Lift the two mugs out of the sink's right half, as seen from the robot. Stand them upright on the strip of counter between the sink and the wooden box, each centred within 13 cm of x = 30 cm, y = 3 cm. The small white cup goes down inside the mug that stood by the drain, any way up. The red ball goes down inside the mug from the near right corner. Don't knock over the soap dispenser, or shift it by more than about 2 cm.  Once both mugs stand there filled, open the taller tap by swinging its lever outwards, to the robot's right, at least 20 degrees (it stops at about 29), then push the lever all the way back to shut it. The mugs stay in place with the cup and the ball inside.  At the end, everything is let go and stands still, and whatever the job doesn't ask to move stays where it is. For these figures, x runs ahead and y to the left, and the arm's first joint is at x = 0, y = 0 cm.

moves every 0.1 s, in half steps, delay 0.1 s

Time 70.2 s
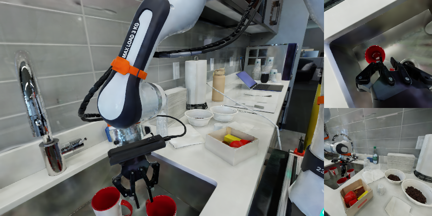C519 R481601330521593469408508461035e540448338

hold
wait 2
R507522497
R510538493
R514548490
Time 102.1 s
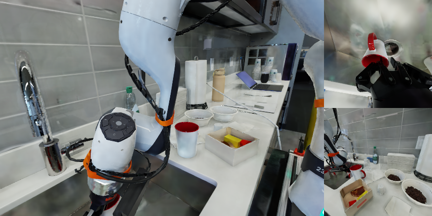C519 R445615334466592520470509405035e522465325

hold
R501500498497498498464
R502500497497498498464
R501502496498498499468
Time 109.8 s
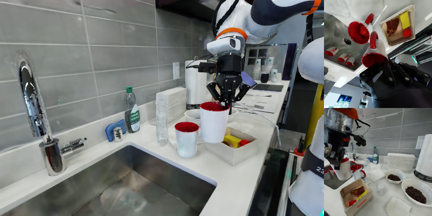C519 R546548360490592463599510499009e665490343

R497514500502494497491
R500512500501494496491
R500512500501494496491
R500510500501494496491
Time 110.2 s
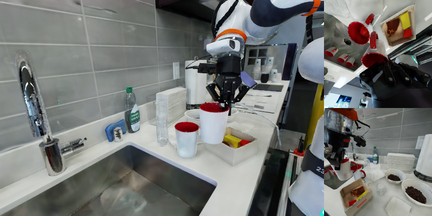C519 R546549360490593464599510499009e664489343

R500510500501496496491
R500506500
hold
hold
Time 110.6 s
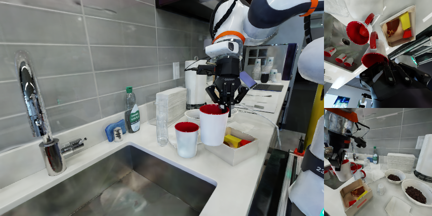C519 R546550360493593464600508501009e663486344

hold
R500496500
R498496499
R498496499
R498496499
R500496500
R500496500
R498496499
R500496497
R500496497
R500496497
R500496497
R500498497
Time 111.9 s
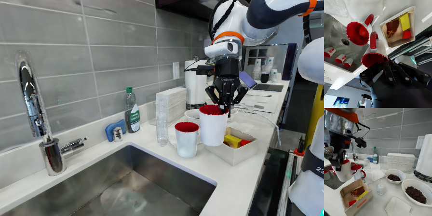C519 R545550360493593464600508501009e663485344

hold
hold
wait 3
Re497476488
Re491448474
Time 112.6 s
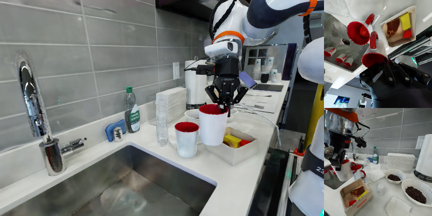C519 R545550360492593464600509501009e663485344

Re485426462
R504504505
R507506507505500496491
R507508505505498496491
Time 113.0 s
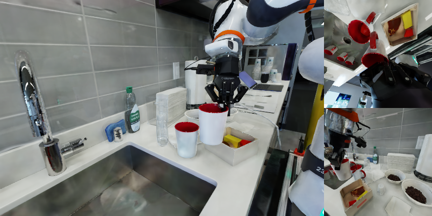C519 R545549360491592462600510501009e663481342

R503506500
R498502496
R497498498
R497496498
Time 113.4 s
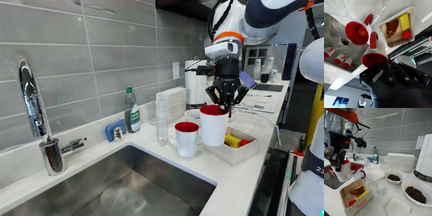C519 R546551360494593464600507502009e661475339

R497496498
R497496498
R497496498
R497496498
R497496498
R498496499
hold
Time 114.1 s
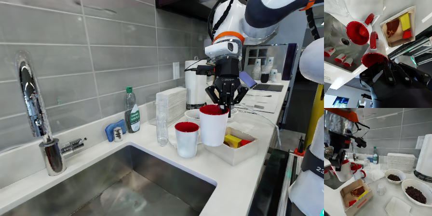C519 R545550360493593464600508502009e661475339

hold
hold
R504502498
R504504498
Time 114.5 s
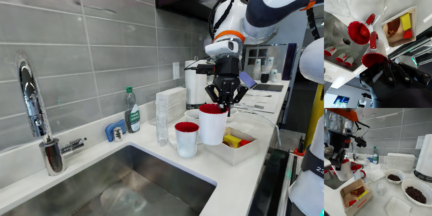C519 R545550360492593464600509502009e661476339

R504504498
R503502500
hold
hold
hold
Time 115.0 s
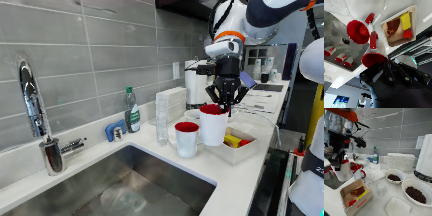C519 R545550359492593464600509502009e661477339

hold
R499518502
R498536499
R497556500
R494568501
R492570504
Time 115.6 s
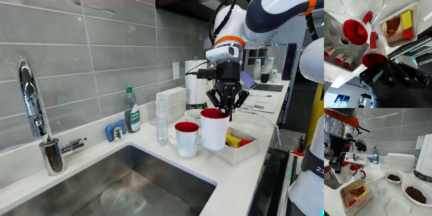C519 R546554359492592462600509501009e662477340

R491568509
R493550510506498499491e485486524
R493546513507498497491e484486526
R493540513507498497491
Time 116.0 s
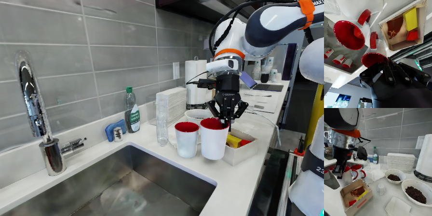C519 R546562358492592461600509500009e662479341

R492536511507498497491
R491534509507498497491
R491532509507498497491
R493526507507500497491
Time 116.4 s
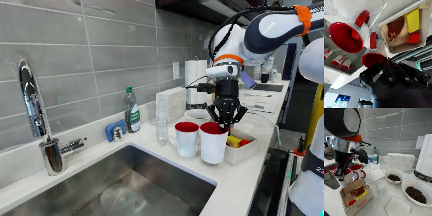C519 R546566359492592461600509501009e662479343

R493526507507500497491e487488518
R494526508507500497491e490490517
R493526507507500497491
R489524505
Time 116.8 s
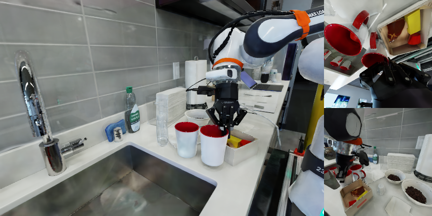C519 R547569359492592462600509501009e661480344

R489518505
R489514505
R491512506
R491510506
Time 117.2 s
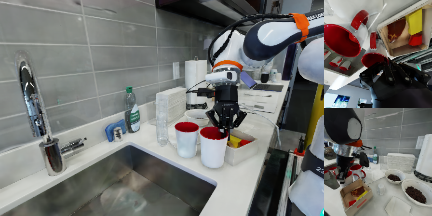C519 R547570359492592462600509501009e661480345

R491510506
R493510503
R496508502
R499506502
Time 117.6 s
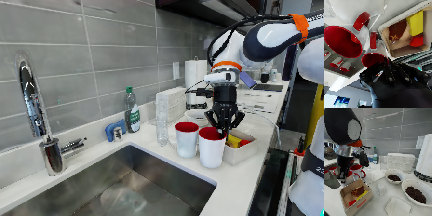C519 R545571360492593463600509501009e660479345

R504506501
R507506500
R507506500
R507506500
R509504501500498497514
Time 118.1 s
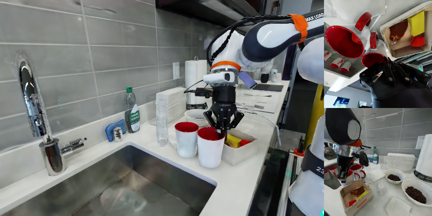C519 R544571360492593464600509501009e660479346

R509502501500498497513
R509500501500498497513
R507498500
R506468502
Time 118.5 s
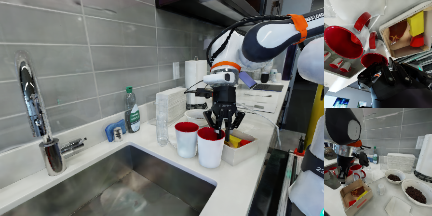C519 R545571360492593464600509501022e660478346

R506438502e516518477
R503414520501510498500e518516471
R501402540503522500500
R500406552504536501500
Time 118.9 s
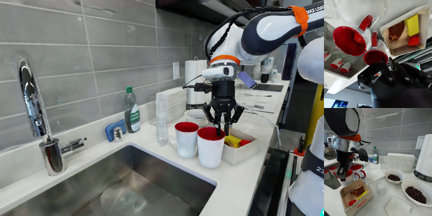C519 R544565362493594467600507500022e659477345

R500414554507546500500
R503424551506550499536
R504432550507552497536
R506440551507552497532
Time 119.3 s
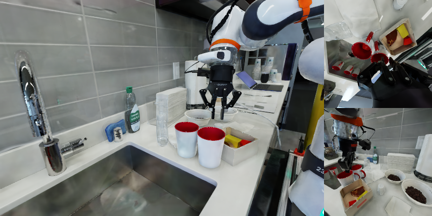C519 R542555371489596476598506480030e660475342

R508446555507554497523
R514454557508554496513
R519462560507556493500
R525472565507556490500e489464470
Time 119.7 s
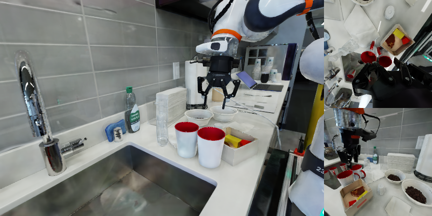C519 R541548378485598484589507456058e660473338

R528478567508556489500e484458474
R533486570509554487500
R536492573510554485500
R539500572510556483500
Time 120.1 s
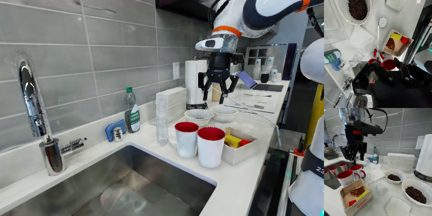C519 R543546386485599492575506434058e658468336

R541504573510556483500
R542510572510556480500
R543516570507556480500
R544526569507556480500
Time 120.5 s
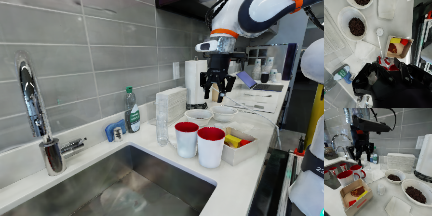C519 R545547395491600499556504417058e653461335

R544532569505556479500
R544536566504556481500
R541540563502556480500
R539544560502556480500
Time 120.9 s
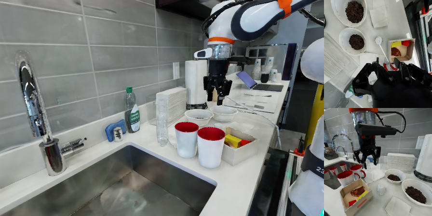C519 R550553402499600502532502405058e646453336

R537548558502556480500
R536550553501554478500
R534548549501550478500
R530540541501540481500
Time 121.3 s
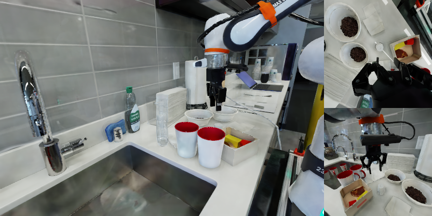C519 R553561407507600500507500400058e636446341

R527532531500534486500
R523526523498528489500
R521522515497524490500
R517520510496522492500
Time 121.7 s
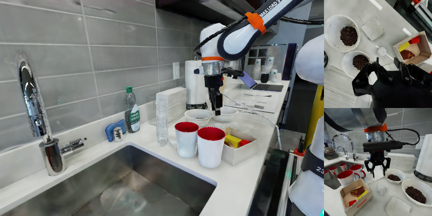C519 R556567411513599500492501400058e627442345

R514518508496520495500
R514516505495520497500
R512516504495518497500
R513514502493518495500
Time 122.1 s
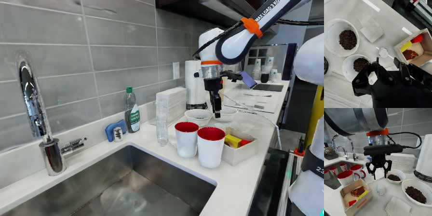C519 R557570412515599500486502401058e624441347

R510508503495514497500
R509504501495510497500
R507500500494508498500
R508500499494508498500
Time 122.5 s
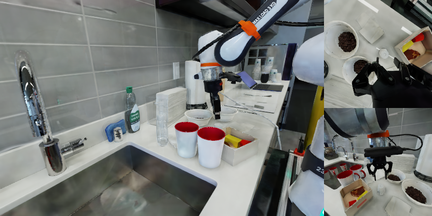C519 R557572413516599499482502402058e622441349

R508498499496508499500
R510498497496508499500
R510498497496506499500
R508500496
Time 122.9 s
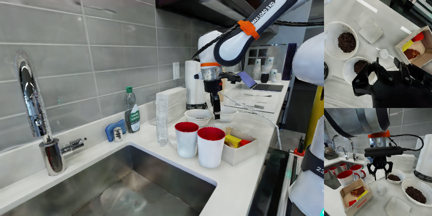C519 R557572413516599498480501402058e621441349

R507500497
R505500496
R504498498
hold
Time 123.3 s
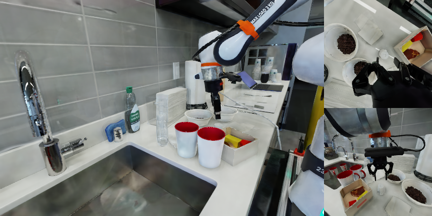C519 R558572413516599496478500402058e621441349

hold
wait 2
R501520498
R504536498
R504544498
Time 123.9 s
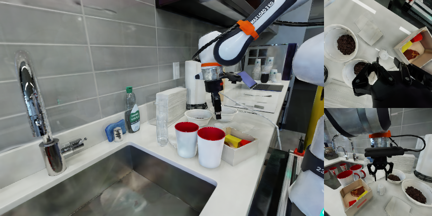C519 R559572412517598495478499402058e621441349

R502546501
R501542506
R500538507506498502500
R498534506506498502500
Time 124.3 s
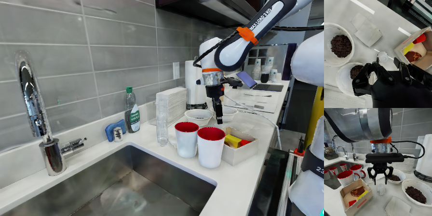C519 R560578411517598493478497402058e620442352

R497530505506498502500
R495528504
R495528504
R493524503
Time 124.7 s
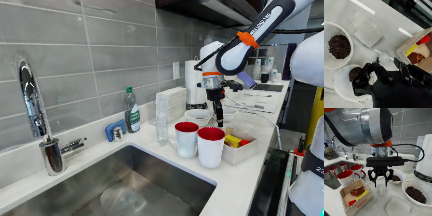C519 R561581412518598494479498402058e620443354

R490518503
R490512503
R488510503
R489510505
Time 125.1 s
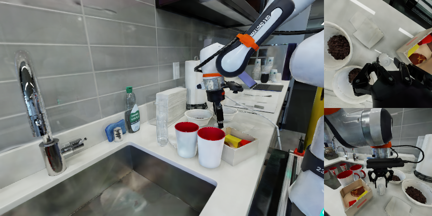C519 R561582412518598494479498402058e619443355

R490510503
R489510502
R489512502505500503460
R490512500503500502460
R493510495500500503460
R495508494500500503460
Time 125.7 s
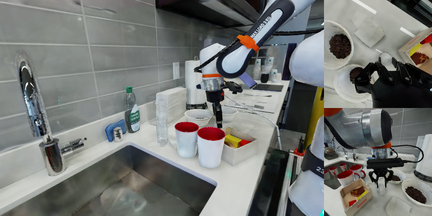C519 R561583413518598496479500402039e619444355

R496504495499500502465
R498504496499500502468
R498504496499500502468
R499504494499500502468
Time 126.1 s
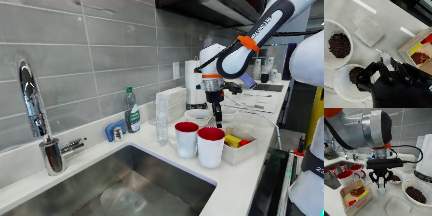C519 R560583413517598496479500402032e620444355

R499504494
R499504494
R499504494
R499504494
R499504494
R499504494
R499504494
R499504494
R499504494
R499504494
R499504494
R499504494
R499478492
R499454487
R481418472498506499490
R468392455498514496490
R455378439496522492490
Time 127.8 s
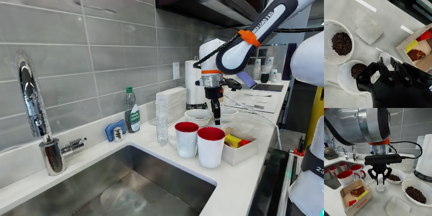C519 R557577412515599497477501403032e621442352

R450376430495530489490
R449390407494536488490
R449404392493540490490
R461430386491538491490
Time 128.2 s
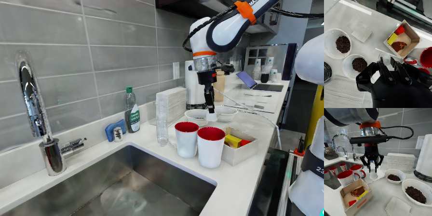C519 R547560402518598495464502407032e621439343

R473452387492534494490
R483468390491532496490
R493480417490522497490
R494484415490522497490
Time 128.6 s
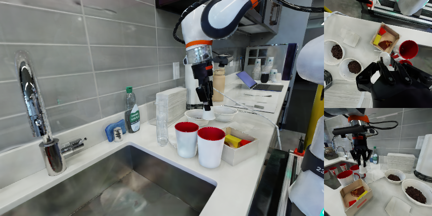C519 R540553388519598491449502414032e622438340

R494484409491522496490
R491484403491522496490
R494484415492518497490
R496490426492514497490
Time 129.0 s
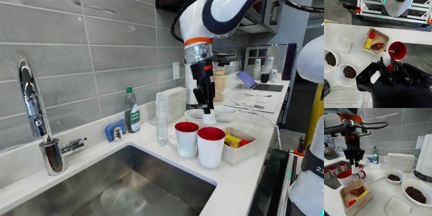C519 R537552377518598488441501420032e624438339

R501492437492512497490
R502494442492510497490
R503494448493510495490
R503494455495508497490
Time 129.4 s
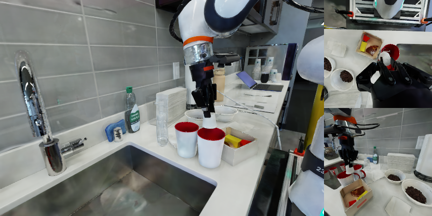C519 R536553369518597486436501423032e626439338

R502494460494506498490
R501494464494506498490
R500494466494506498490
R500494466494504498490
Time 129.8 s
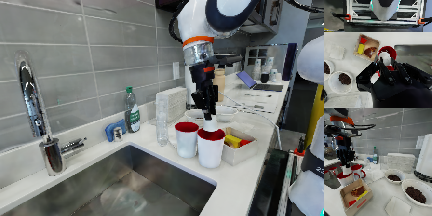C519 R535553365519597485434501425032e626439338

R499494467494504498490
R500494473496504499490
R499494477494502501490
R500494483
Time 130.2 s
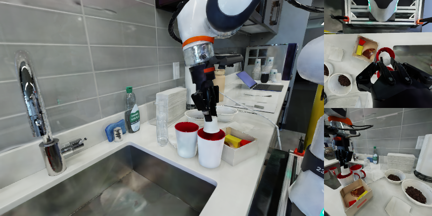C519 R535553363519597485433502425032e626439337

R502494484494502501490
R502492484
R502494484
R503494490
